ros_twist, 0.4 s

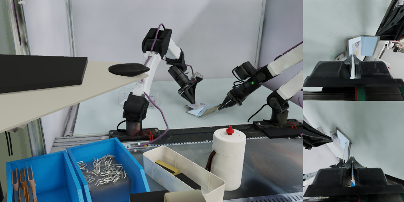R 156 -111 44, 45 53 -72, -47 -54 -69, 0. L 257 -8 43, -40 -58 -71, -63 -38 68, 3. Camera -1033 393 534, 93 -14 -35, -15 -99 0

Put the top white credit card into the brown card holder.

right_twist: {linear: {x: 0.000, y: 0.000, z: 0.000}, angular: {x: 0.00, y: 0.00, z: 0.00}}
right_gripper: {position: 0.000}
left_twist: {linear: {x: -0.004, y: -0.004, z: -0.033}, angular: {x: 0.00, y: 0.00, z: 0.00}}
left_gripper: {position: 0.000}
